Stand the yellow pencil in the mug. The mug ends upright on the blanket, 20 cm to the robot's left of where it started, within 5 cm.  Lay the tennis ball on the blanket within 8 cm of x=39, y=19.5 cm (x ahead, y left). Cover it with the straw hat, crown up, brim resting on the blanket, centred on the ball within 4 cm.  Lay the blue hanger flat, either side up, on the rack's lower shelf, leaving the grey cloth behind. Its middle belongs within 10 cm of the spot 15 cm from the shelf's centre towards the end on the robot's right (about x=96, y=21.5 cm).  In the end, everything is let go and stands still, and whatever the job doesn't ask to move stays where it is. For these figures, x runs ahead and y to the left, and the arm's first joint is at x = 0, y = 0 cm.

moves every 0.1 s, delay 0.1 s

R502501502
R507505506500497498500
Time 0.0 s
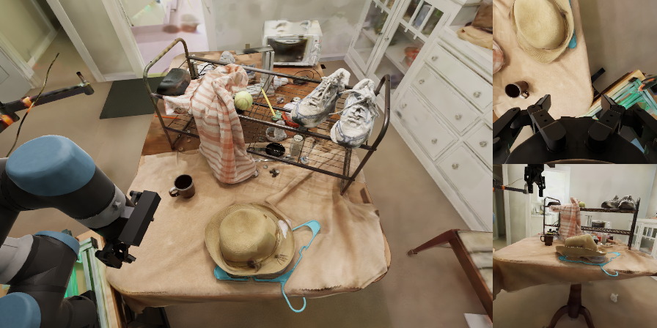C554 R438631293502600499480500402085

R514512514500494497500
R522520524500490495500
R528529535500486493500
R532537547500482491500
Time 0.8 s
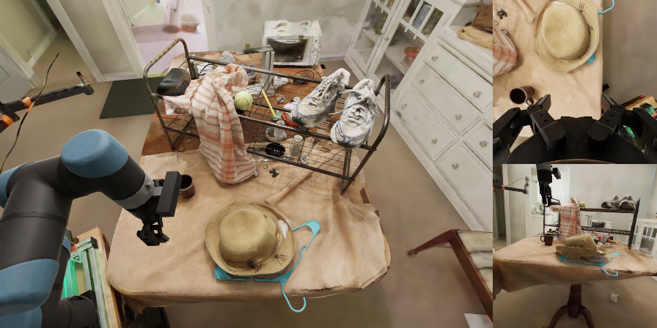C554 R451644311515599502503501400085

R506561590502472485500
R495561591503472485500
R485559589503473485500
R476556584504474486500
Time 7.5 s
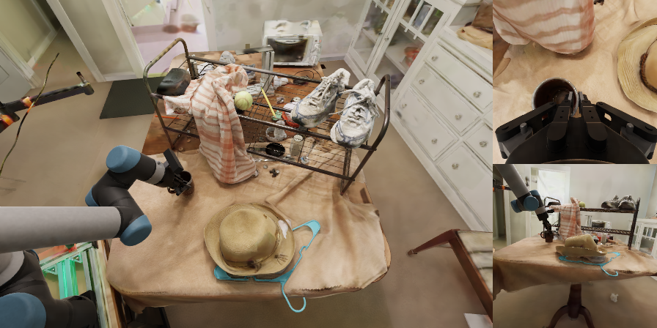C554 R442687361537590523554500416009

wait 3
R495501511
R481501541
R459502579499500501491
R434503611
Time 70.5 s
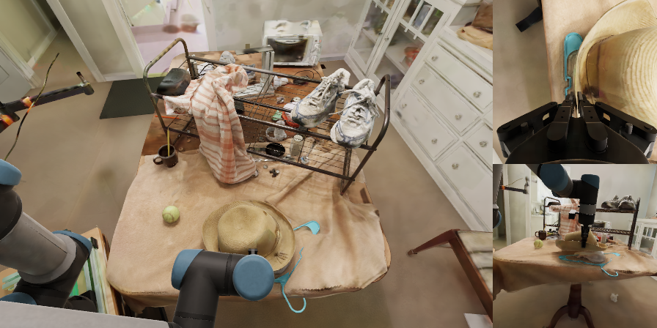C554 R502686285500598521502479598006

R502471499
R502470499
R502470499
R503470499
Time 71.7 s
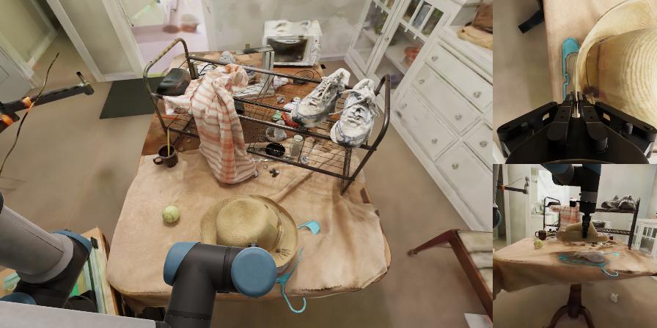C554 R502674285500598521502479598006

R502496499
R501498499
hold
hold
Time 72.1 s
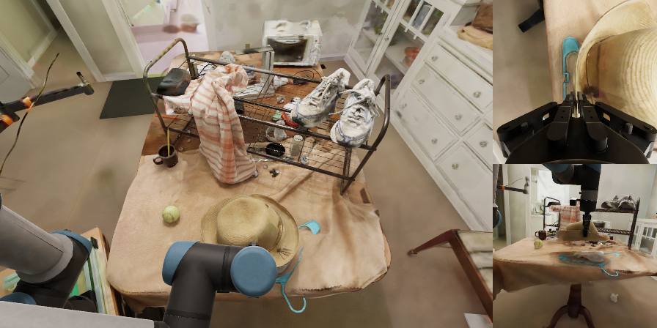C554 R503673285501598521502479598006

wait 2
R484502512501496502494
R445503539503484504494
R391507569505469508494
R398506564505471507494
R362510575507463509494
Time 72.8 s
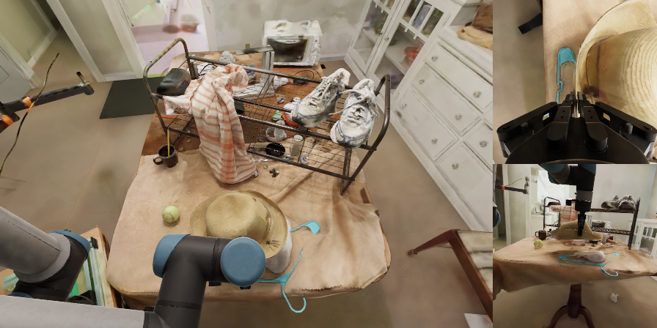C554 R488674295495597523488477597006

R393509554505472507494
R376512554506468508494
R389512542505472507494
R415510531504479506494
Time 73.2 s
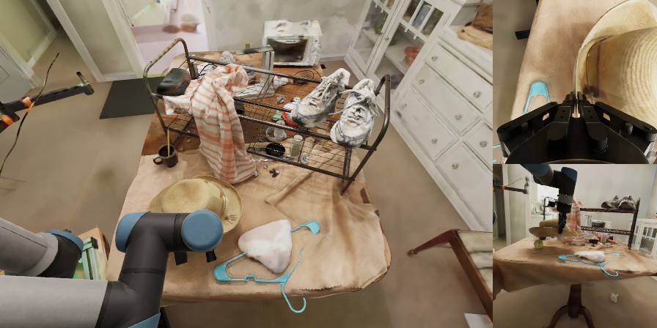C554 R461676309483595524465471589006

R442507519503486504494
R467505510502492503494
R482503505501496502494
R491502503
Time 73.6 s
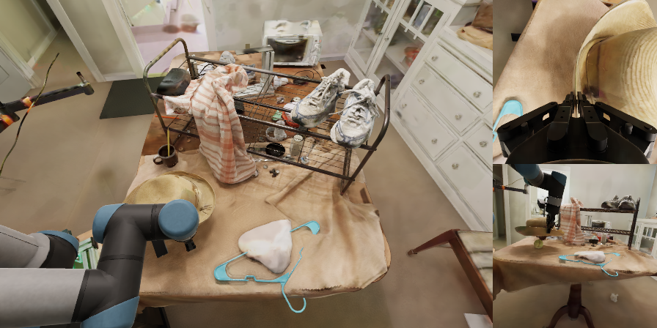C554 R448677314477594524456468584006

R494502502
R496501501
R498501501
hold
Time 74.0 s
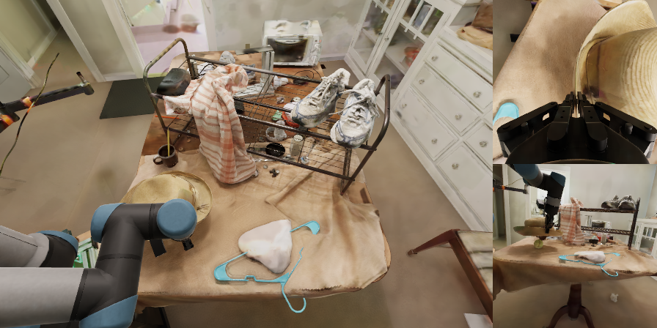C554 R446677314476594524456467584006

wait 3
R502506499
R501512499
R501518499
R501522499
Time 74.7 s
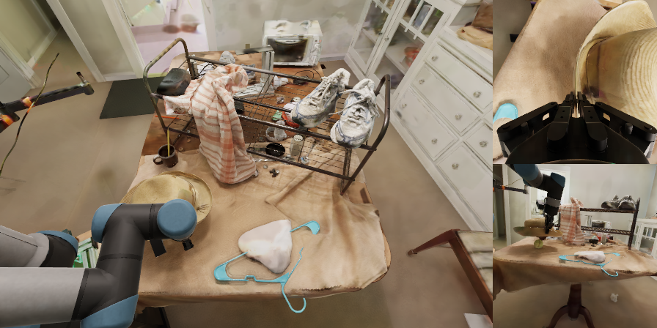C554 R446679314476594524456467584006

R501524499
R501525499
R501521499
R500521499
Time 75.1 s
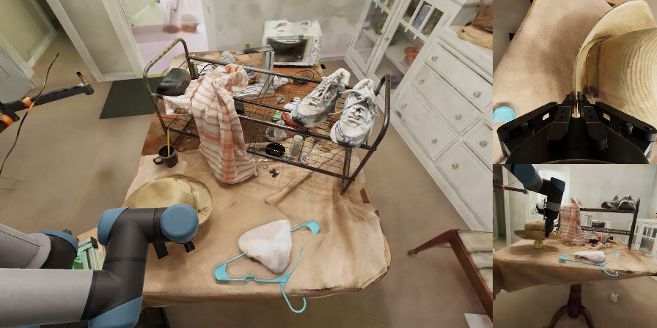C554 R446684314476594524456467584006

R500521499
R500523499
R500524499
R500525499
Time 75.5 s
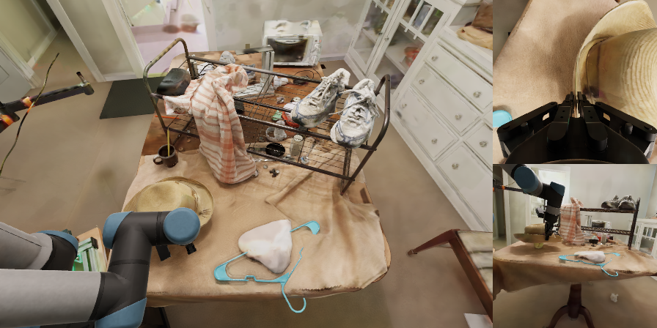C554 R446689314476594524456467584006

R500525499
R500526499
R501520499
R501516499
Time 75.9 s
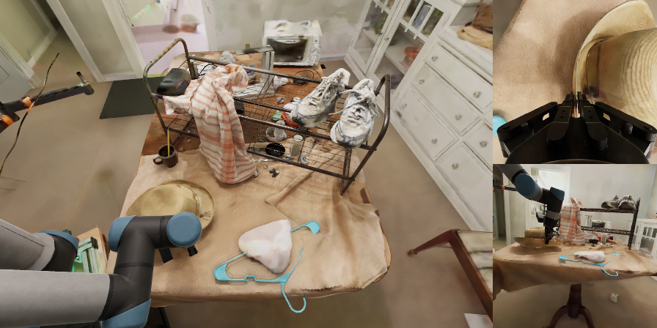C554 R446695314476594524456467584006

R501513499
R500511499
R500509499
R500507499500500500517
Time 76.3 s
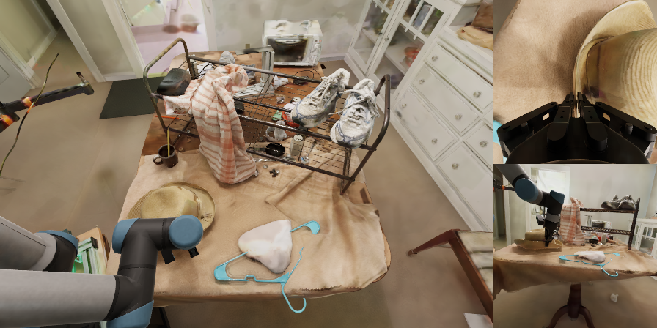C554 R446698314476594524456467583006

R500505499500500500517
R500503499500500500517
R500502499500500500517
R501501499500500500513
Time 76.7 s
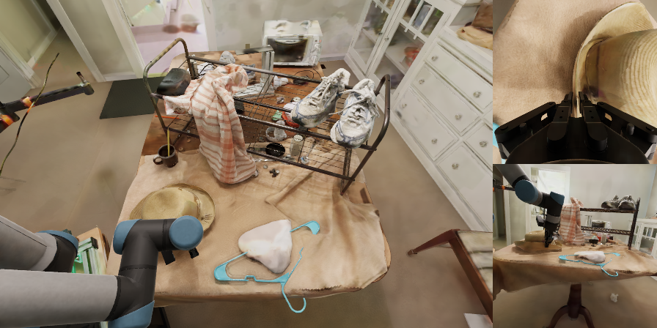C554 R446699314476594524456467583023

hold
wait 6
R501494499
R503488498
R504483496
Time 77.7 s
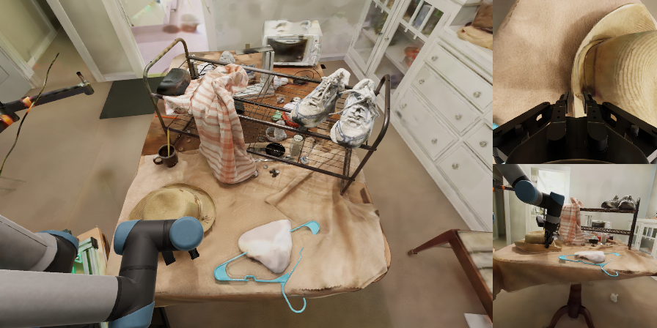C554 R446699314476594524456467584023

R506479495
R506477495
R506476494
R506475494
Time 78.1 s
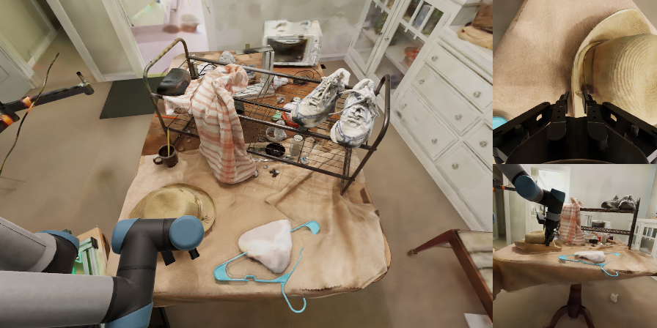C554 R447694313476594524456467584023

R506477495
R505482496
R504488498
R502492499
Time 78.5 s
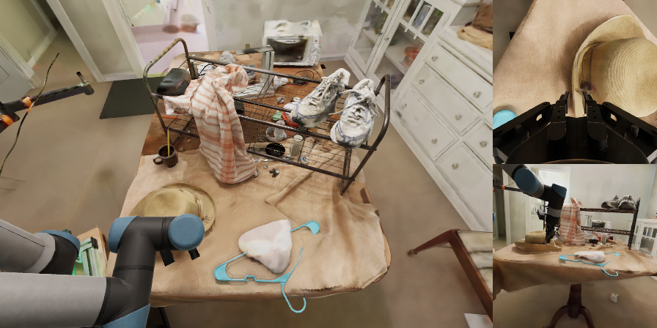C554 R449689311476594524456467584023

R502495499
R501497500
R501498500
hold
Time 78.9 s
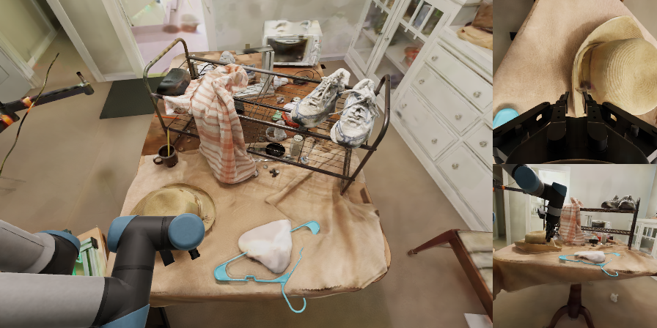C554 R449689311476594524456467584023

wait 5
R506500498500503502500
R522500493500511509500
R546501485500522518500
R570503474501533528500
R590507462501543536500
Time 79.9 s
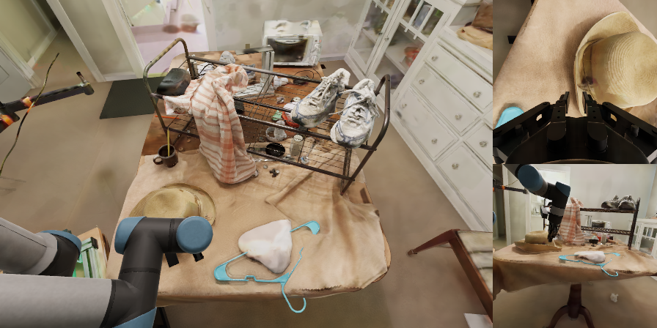C554 R456688309471592527468464588023

R601511450501549541500
R601515442501550543500
R591518441501546540500
R570516450501536532500
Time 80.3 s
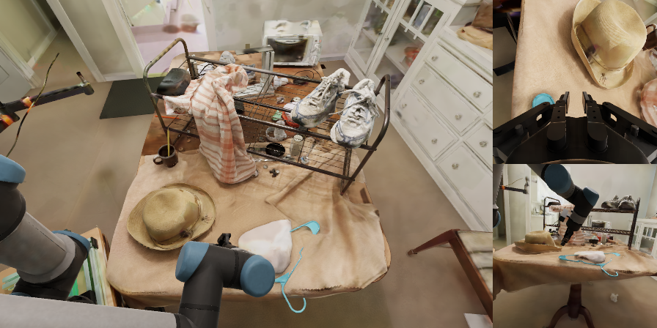C554 R480690297456579543518460590023

R546513465501524522500
R526509479501514514500
R513506489501507508500
R506504495501504504500
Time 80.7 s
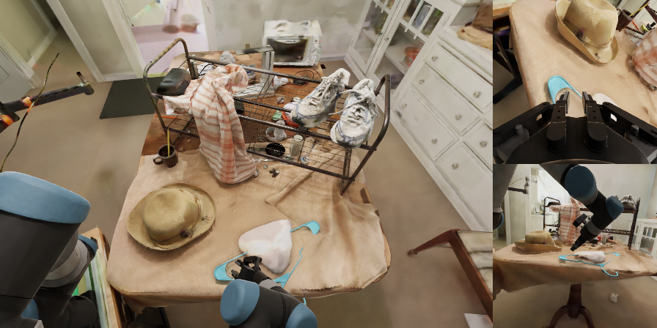C554 R491693289452570553541465584023

R502503498
R501503499
R500502500
hold
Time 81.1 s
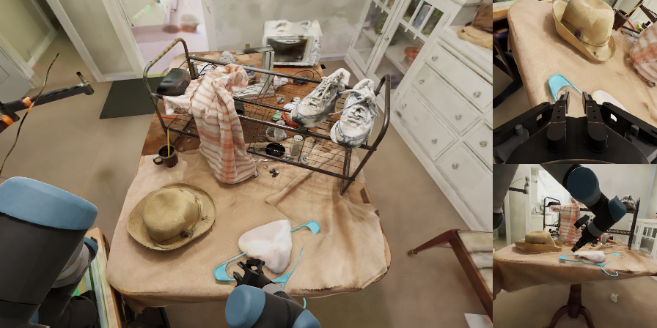C554 R491693289452569554543465583023

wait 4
R505500499500501501500
R518500495500506506500
R537501488501514512500
R558503479502522520500
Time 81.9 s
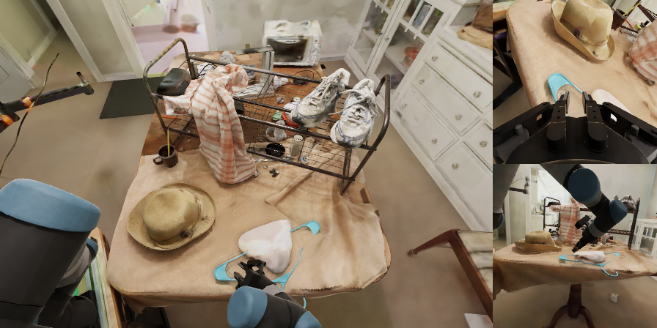C554 R494693288452568556547466582023

R575506470503530526500
R586510462504535531500
R588514457504537534500
R584516455504535534500
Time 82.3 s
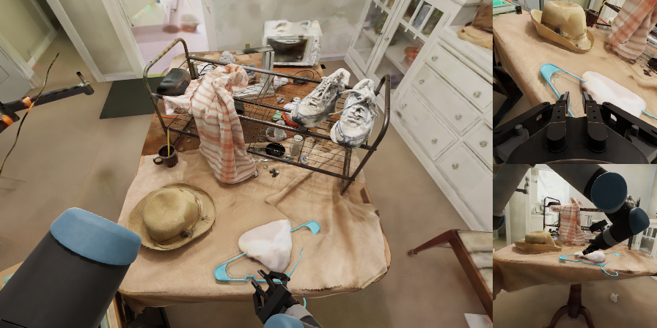C554 R512695281454556569572477566023

R572516458504531531500
R554514466503524525500
R535510477502516517500
R520506486501509510500
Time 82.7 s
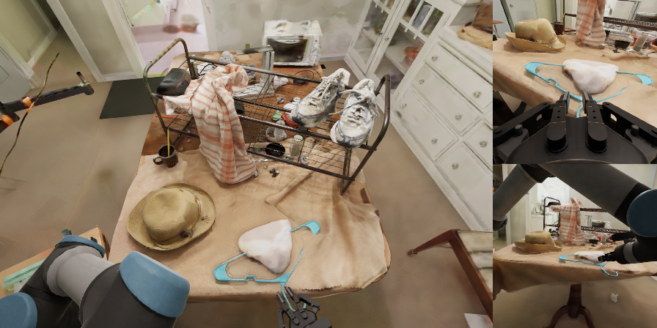C554 R528699272460543581589496546023

R510503492501504505500
R505502496501502502500
R503501498
hold
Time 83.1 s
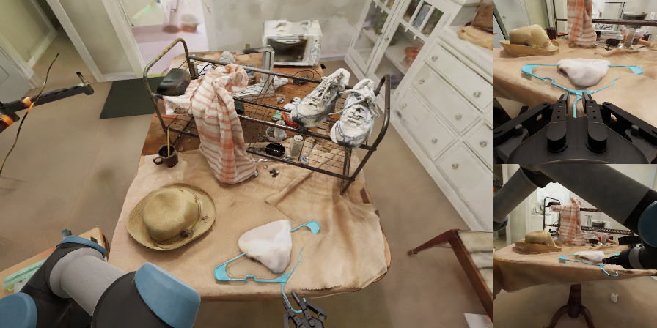C554 R530699270462540583591499542023

hold
hold
hold
hold
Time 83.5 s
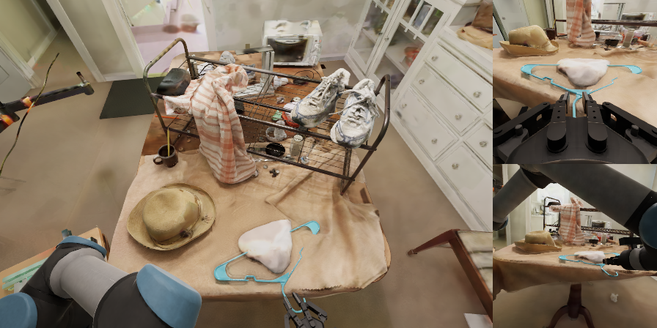C554 R531699270462540583591499542023

hold
R499504498499500501500
R498509497
R498515497
R498519498
R498523499
R499525499
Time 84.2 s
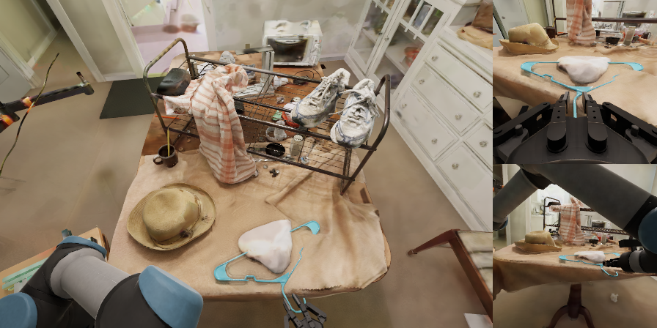C554 R531703269462541583591499542023

R499526500
R499521500
R498517500
R498513500
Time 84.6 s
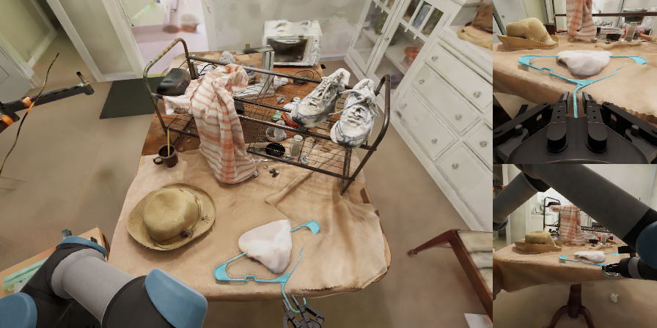C554 R531708269462541583591500542023

R498510500
R498508500
R499506500500500501476
R499504500500500501476
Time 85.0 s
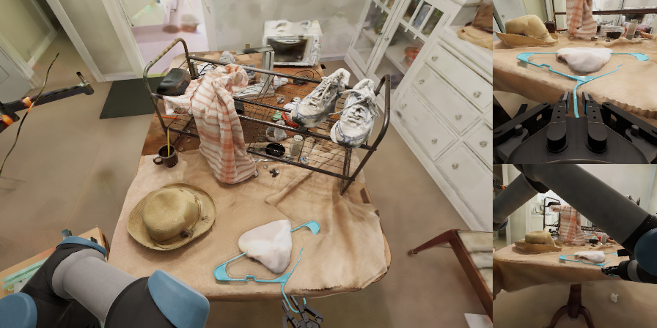C554 R531710269462541583591500542023

R499503500500500501476
R499502500
R499501500500500501485
R499501500500500500494
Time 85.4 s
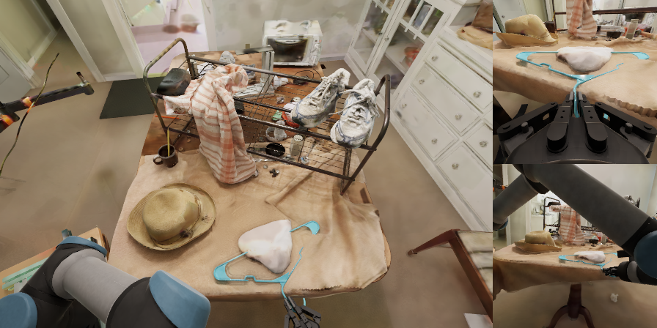C554 R530711269462540583591500542006

R499501500500500500494
R499501500500500500494
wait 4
R500494500
R500488500
R500482500
R500477500
R501473500
R501471500
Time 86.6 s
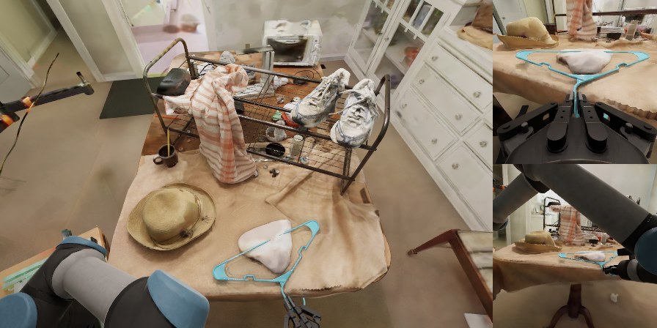C554 R530708269461540583591501542006

R501471500
R501470500
R502475500
R502480500
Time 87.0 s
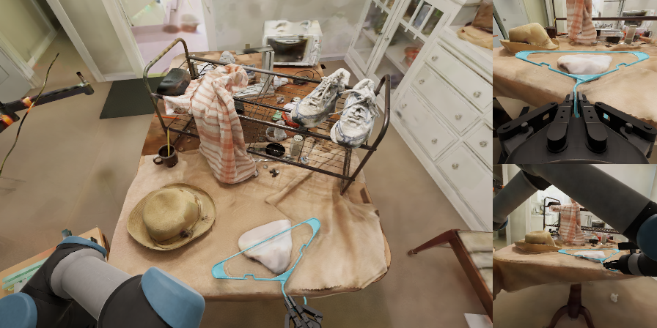C554 R530702269461540583591501542006

R502486500
R502490500
R502492500
R502493500
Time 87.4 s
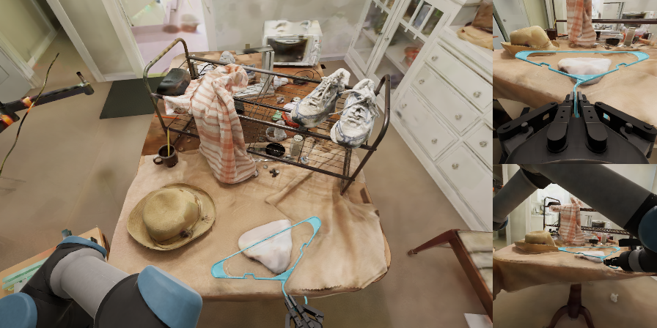C554 R530700269461540583591501542006

R502494500
R502496500
R501497500
hold
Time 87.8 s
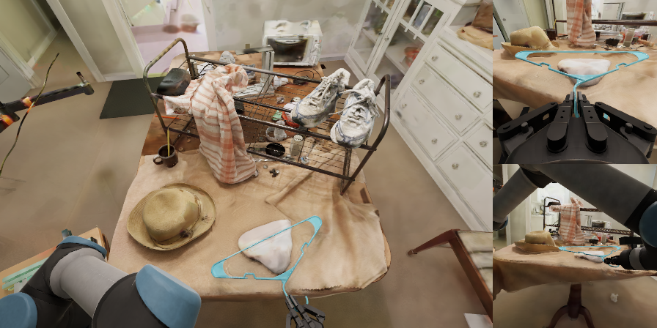C554 R530699269462540583591500542006

hold
hold
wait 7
R511479523497499499494
R529425577491496496494
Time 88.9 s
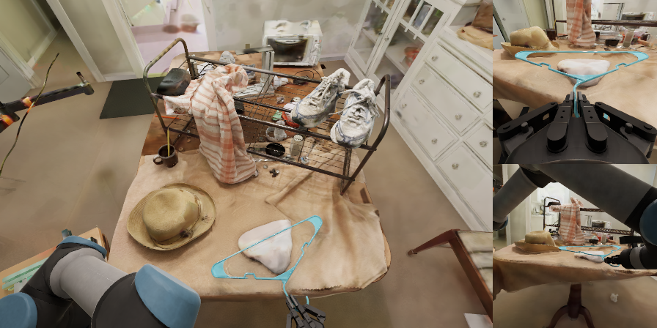C554 R530698269462540583591500542006

R529426575491496496494
R532377623488495493494
R522399600491496494494
R514421577494497495494
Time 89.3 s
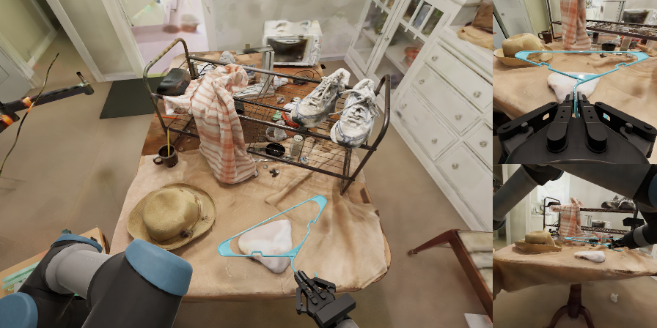C554 R538678290460549578589501545006

R507423575495497495494
R503445553497498497494
R501460538497499498494
R500474523
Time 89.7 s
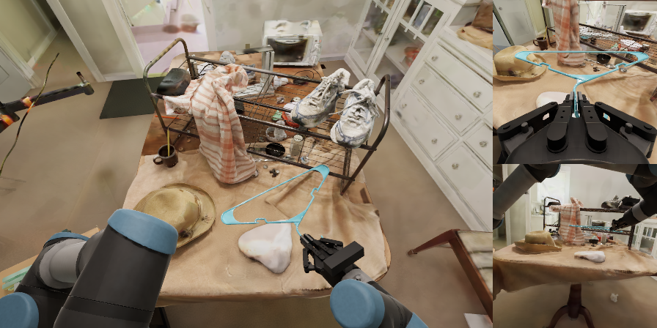C554 R540662306460553575588500547006

R500485512
R500491505
R501494503
R501496501
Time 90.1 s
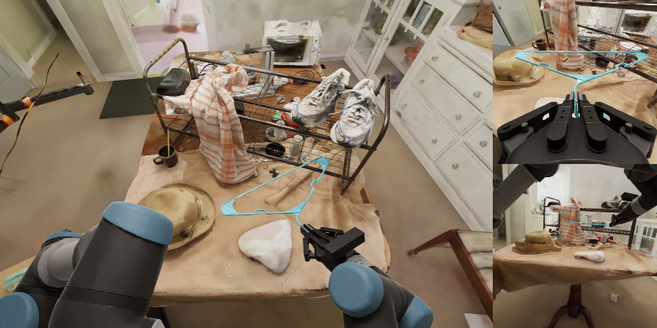C554 R540659309460554574588500547006

R500498500
hold
hold
hold
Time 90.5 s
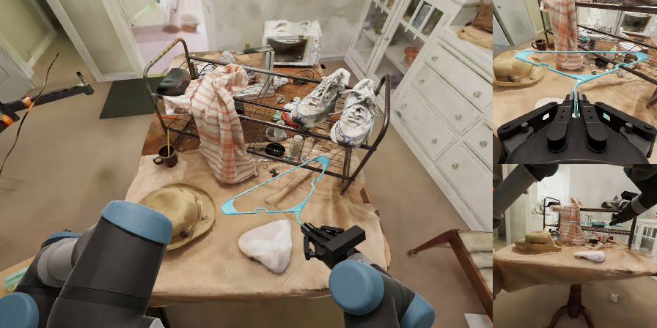C554 R540658309461554574588500547006

hold
R500502499
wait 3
R503502505501502500494
R506503510501504500494
R509504515501506500494
R511503519500507500494
R511503522500508500494
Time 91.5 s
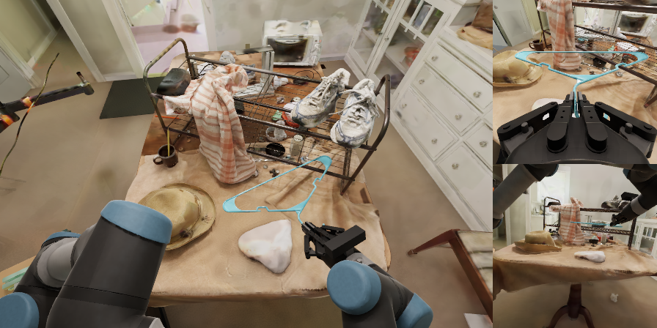C554 R542659311463553576590499544006

R512502523500508500494
R510501521500507500494
R509501521500507500494
R509501522500507500494
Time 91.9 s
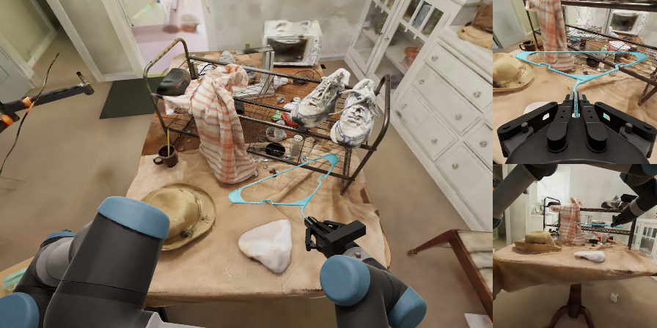C554 R544660316468553578592499538006

R509501523500508500494
R509501524500508500494
R509501525500508500494
R509501525500508500494
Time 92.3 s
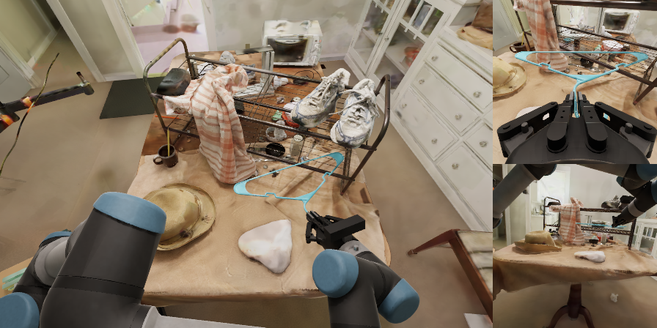C554 R547661321473553580595499532006

R509501525500508500494
R507500520500507500494
R506500521500507500494
R506500521500507500494
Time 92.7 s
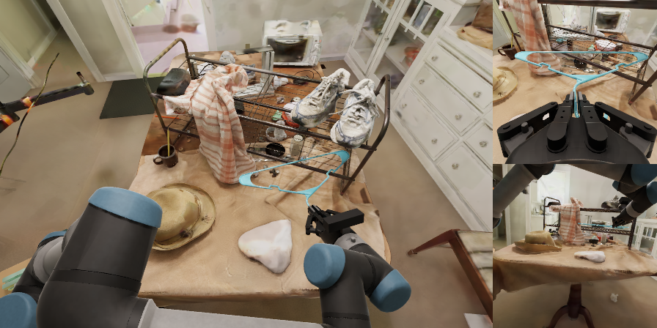C554 R549662326479553582597499526006

R506500523500507500494
R506501525500507500494
R505501526500508500494
R505501526500508500494
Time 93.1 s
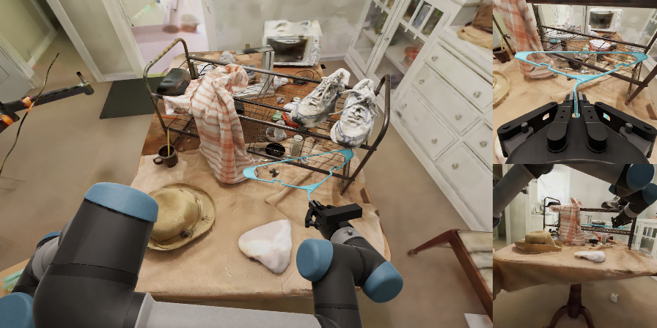C554 R550662331483554583598500520006

R505501526500508500494
R505500525501508500494
R504500525501507499494
R503500525501507499494
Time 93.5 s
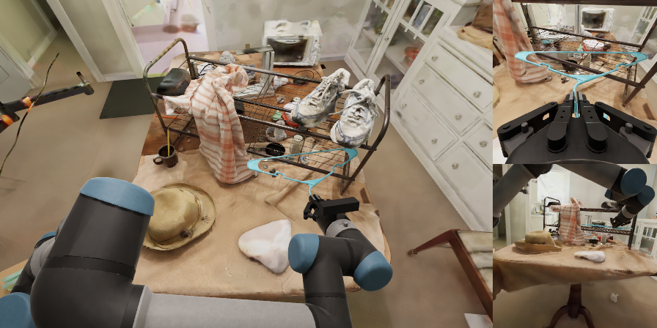C554 R552663337489553584599500513006

R503500526500507500494
R502500526500507500494
R502500527500508500494
R502500527500508500494
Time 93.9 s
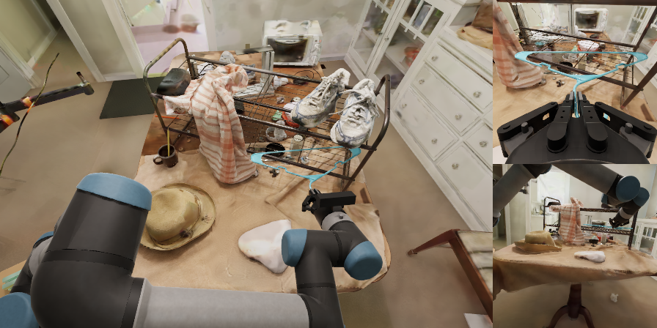C554 R553664342494553584600499507006

R501500527500508500494
R501500524500507500494
R500500524500506500494
R499500524500506500494
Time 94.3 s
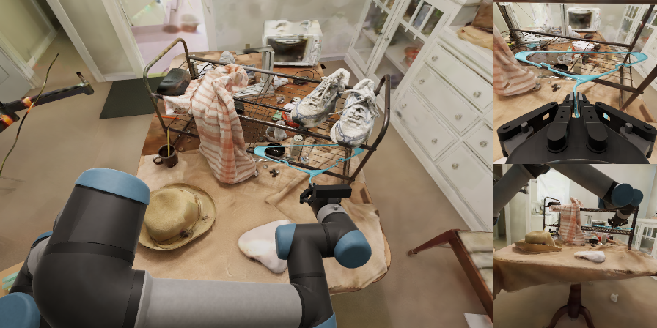C554 R553664348500553584600499500006

R499501525500506500494
R498502526500507500494
R498503526500507500494
R498504527500507500494
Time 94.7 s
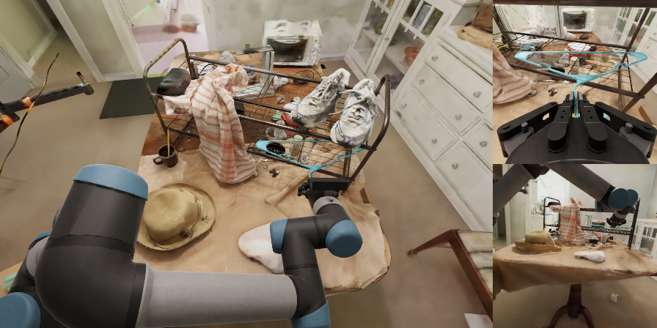C554 R553664354505553584600499495006

R498504523500506500494
R497505523500506500494
R496505523500506501494
R495506524500506501494
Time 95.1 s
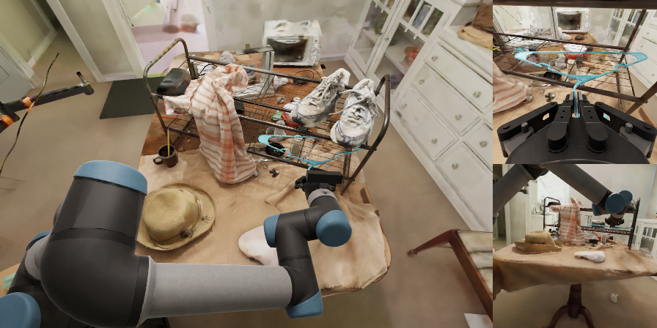C554 R553664359510553584599498490006

R494506525500506501494
R494506525500506501494
R493505526500506501494
R493505526500506501494
